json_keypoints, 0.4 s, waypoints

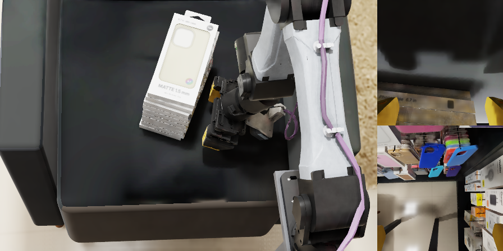R 274 -254 617, 47 0 -88, -1 -100 -1, 93. L -79 516 44, -37 13 -92, -24 -97 -4, 73. Camera -271 14 1236, 11 38 -92, 99 -9 8
{"right": {"points": [217.8, -254.3, 722.9, 274.7, -197.8, 617.3, 273.7, -310.8, 616.7]}, "left": {"points": [-34.4, 499.8, 154.0, -90.3, 470.5, 41.9, -68.2, 560.7, 45.8]}}

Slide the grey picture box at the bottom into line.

{"right": {"points": [217.7, -254.3, 722.9, 274.7, -197.7, 617.3, 273.6, -310.7, 616.7]}, "left": {"points": [-24.6, 523.0, 136.5, -88.3, 485.9, 26.2, -47.9, 591.4, 25.3]}}
